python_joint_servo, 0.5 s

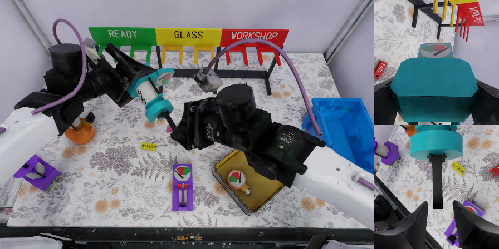R joints 45 80 65 -14 -7 28, 269 22 237, 52 71 -47, 54 -70 -46, 34. L joints -12 86 65 -4 23 -62, 416 127 246, 74 -55 -40, 12 -47 87, 82. Camera 14 7 708, 50 0 -87, 1 -100 1
right.servo_j([0.781, 1.401, 1.136, -0.241, -0.126, 0.486])
right.gripper.move(0.034)
left.servo_j([-0.215, 1.505, 1.137, -0.078, 0.400, -1.079])
left.gripper.move(0.082)

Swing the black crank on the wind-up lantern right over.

right.servo_j([0.829, 1.256, 0.885, 0.196, 0.097, 0.514])
right.gripper.move(0.036)
left.servo_j([-0.194, 1.491, 1.058, -0.114, 0.392, -1.400])
left.gripper.move(0.041)
